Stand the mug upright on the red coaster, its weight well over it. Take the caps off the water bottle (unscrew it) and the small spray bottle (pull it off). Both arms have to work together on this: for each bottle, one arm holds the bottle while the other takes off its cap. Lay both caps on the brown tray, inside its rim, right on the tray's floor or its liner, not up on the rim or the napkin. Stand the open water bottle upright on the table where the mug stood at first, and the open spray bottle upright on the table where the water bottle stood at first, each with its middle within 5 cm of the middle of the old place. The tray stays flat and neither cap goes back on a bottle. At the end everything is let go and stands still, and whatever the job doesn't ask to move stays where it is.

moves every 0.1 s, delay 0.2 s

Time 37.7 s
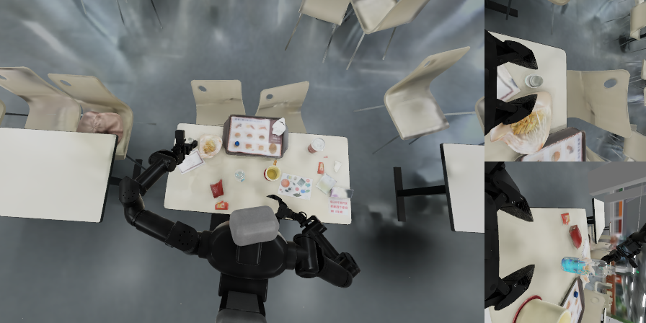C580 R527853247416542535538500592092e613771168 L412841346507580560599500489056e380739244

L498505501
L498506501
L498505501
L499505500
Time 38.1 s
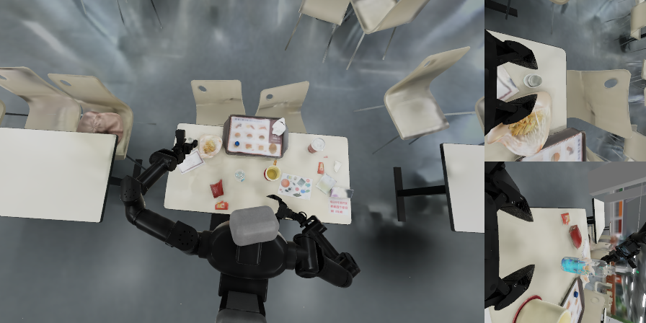C580 R527853247416542535538500592092e613771168 L412842347507580560599500489056e381739245

L499505501
L498504500
L498503499
L498502498
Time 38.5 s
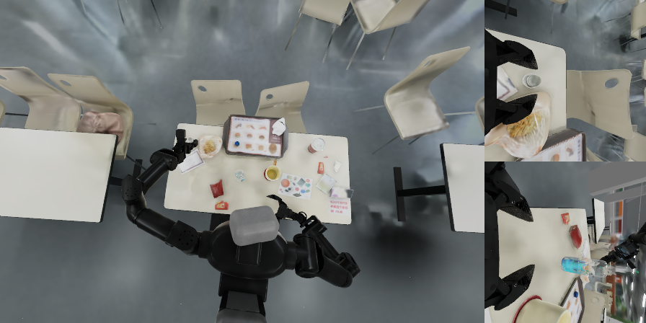C580 R527853247416542535538500592092e613771168 L412843348507580560599500489056e381740246

L498502498
L498502499
L498502499
L498502499
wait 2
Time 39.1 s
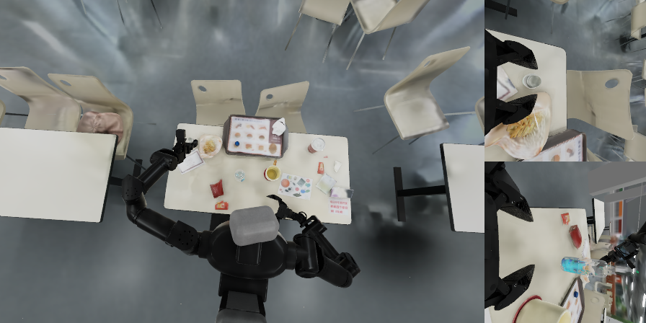C580 R527853247416542535538500592092e613771168 L412844348506580560599500489056e381740246

hold
hold
L500500500500500500460
L500500500500500500460
L500500500500500500460
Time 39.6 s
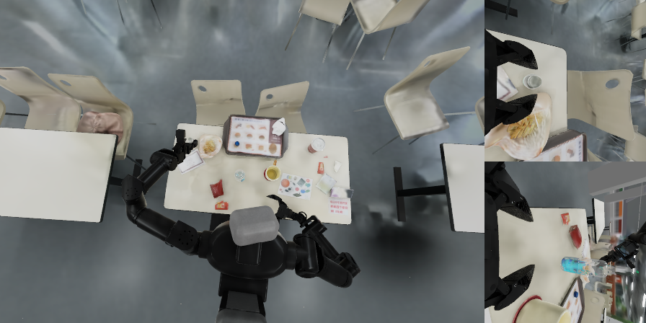C580 R527853247416542535538500592092e613771168 L411844348506580560599500489052e381740246

L500500500500500500471
L500500499500500500476
L500500500500500500476
L500500500500500500476
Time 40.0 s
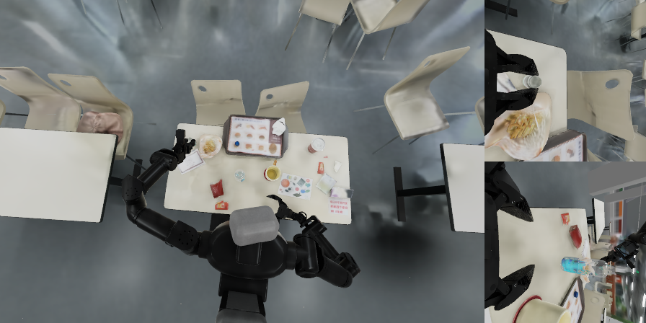C580 R527853247416542535538500592092e613771168 L411844348506580560599500489025e381740246

L500494499
L500488500
L500486502
L501489504
L501495502
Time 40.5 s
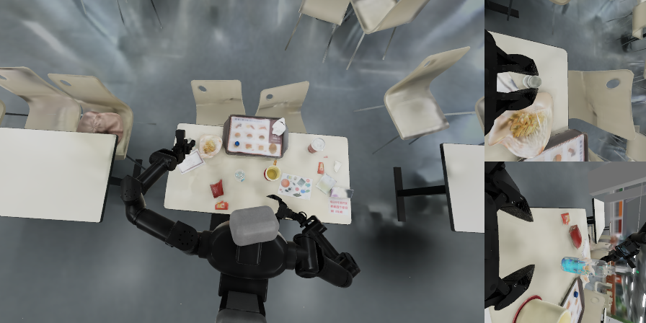C580 R527853247416542535538500592092e613771168 L411843347506581559599500489025e381740245

L500496502
L500496503
L500496503
L500498502
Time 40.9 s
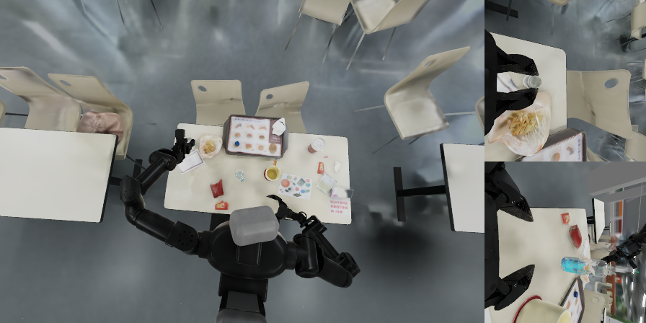C580 R527853247416542535538500592092e613771168 L411841347506580559599500489025e380739245

hold
hold
L500487502e498495497
L500459503e493486491
L500436503e489480485
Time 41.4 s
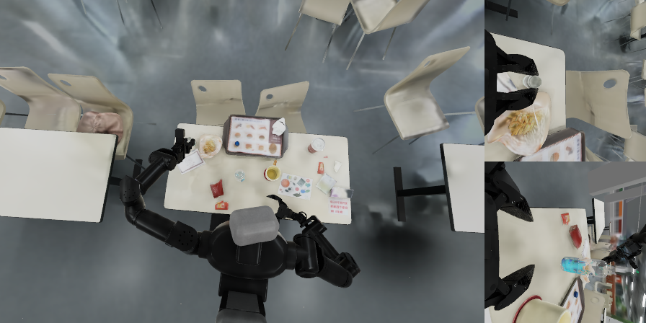C580 R527853247416542535538500592092e613771168 L411840347506580559599500489025e380738244

L501442504e491483486
L501471502e496492493
L501494500
hold
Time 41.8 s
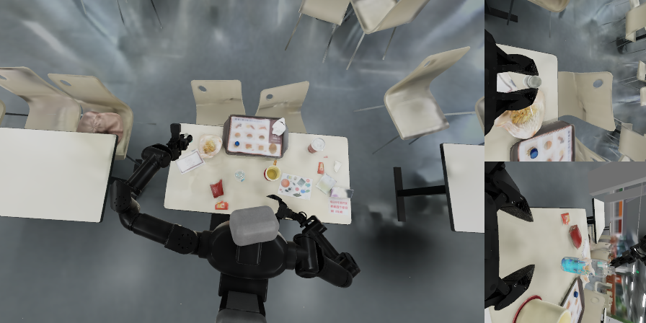C580 R527853247416542535538500592092e613771168 L411821348506580560599500490025e377733241

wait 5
L523500499500507499490e503501505
L583497492499523498490e511503520
L655492473499544496490e523505538
L614492477500532496490e517504528
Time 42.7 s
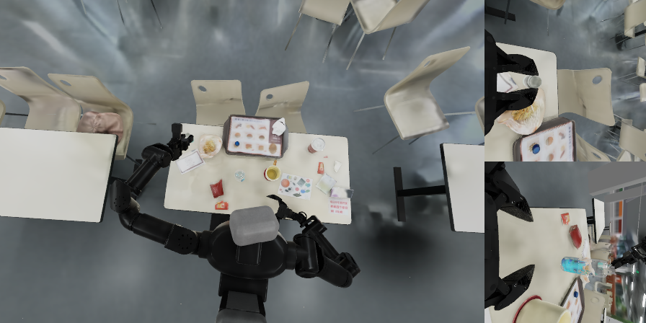C580 R527853248416542535538500592092e613771168 L414821348508580560599500486025e377732241

L624488453500538497490e524505532
L655483414500555499490e538506543
L623484428499541497490e531505534
L591485421502538500490e532504528
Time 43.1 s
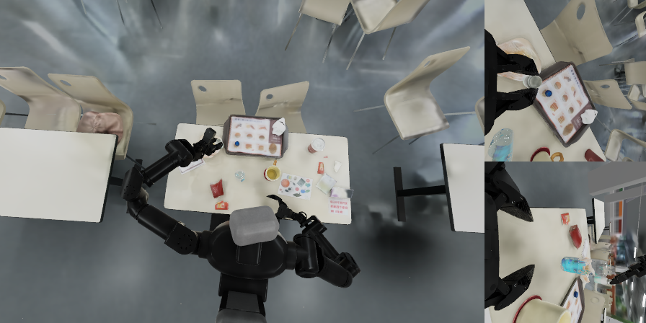C580 R527853248416542535538500592092e613771168 L473817332544580541571497430025e387734255

L588485400504547502490e540505532
L569484420501534499490e531503523
L537489445502523500490e523502515
L525493456503519501490e519502512
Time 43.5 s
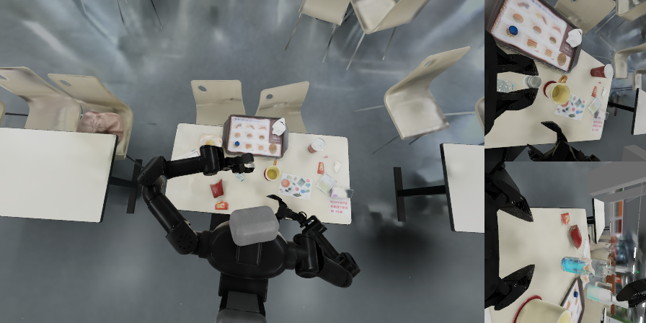C580 R527853248416542535538500592092e613771168 L514811297560579509518498402025e401736269

L519493469501512499490e513501507
L503498495
hold
hold
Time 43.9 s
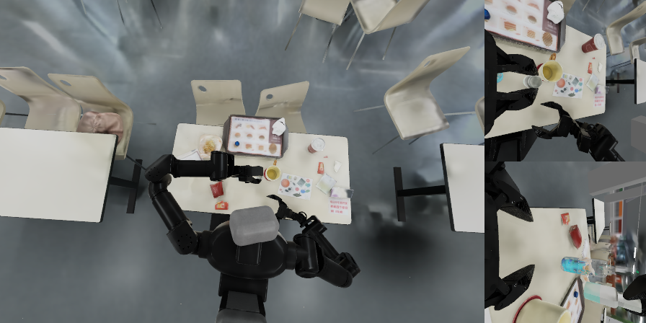C580 R527853248416542535538500592092e613771168 L523809283560580499498500400025e407737273

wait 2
L500509495500501501490e502504500
L500531480500505502490e503515499
L499556457500510502490e505529496
L498568433498514502490e505538492
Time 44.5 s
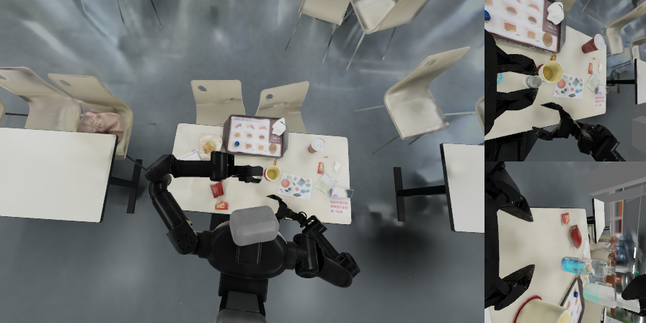C580 R527853248416542535538500592092e613771168 L523811283560580499496502400025e407738272

L497564419496516501490e505539490
L498549422496514499490e504534489
L498529444496509499490e503522492
L499512472497504500490e502510496
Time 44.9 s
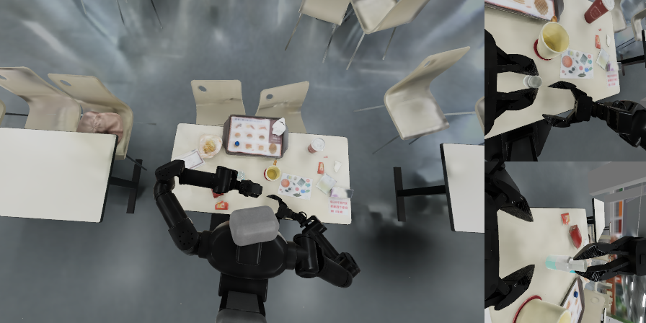C580 R527853248416542535538500592092e613771168 L523834260558581489478502403025e409750270

L501503492
L501500497
hold
hold
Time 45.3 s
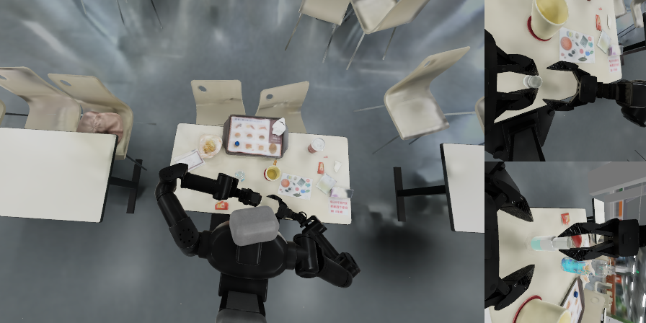C580 R527853248416542535538500592092e613771168 L523839250558580483472500404025e410755268

L500501498
hold
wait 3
R496502502500500500470 L500502500
R493503503500500500470 L500503500
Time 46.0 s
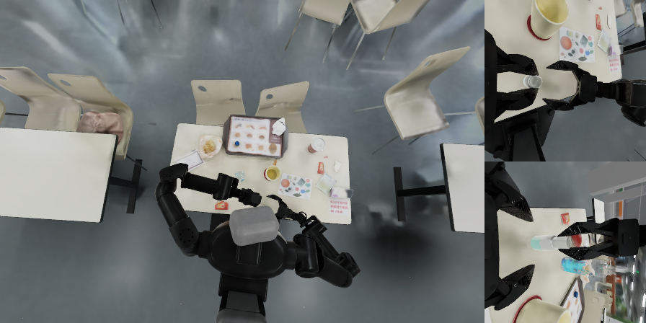C580 R527853248416542535538500592092e613771168 L523839249558580483472500404025e410755268

R491504504500500501475 L500504500
R493504503500499500489 L500504500
R494503503 L500504500
R494502503 L500504500
